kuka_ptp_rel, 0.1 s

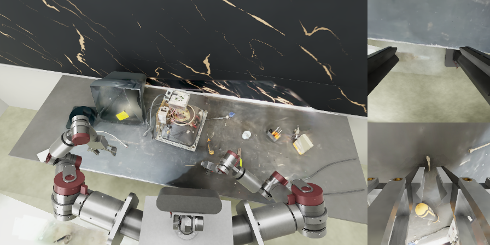R joints 132 -85 -129 -86 19 92 -106, 356 -118 26, 38 15 -91, 24 94 25, 17. L joints 36 47 -64 -114 -81 129 -69, 309 464 241, -2 0 -100, -1 -100 0, 82. Camera -101 10 1308, 52 2 -85, 6 -100 1

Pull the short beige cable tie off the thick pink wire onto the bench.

R: PTP_REL {A1 0.49, A2 -0.08, A3 0.66, A4 -1.10, A5 0.18, A6 1.77, A7 -0.15}
R: GRIP(40.0)
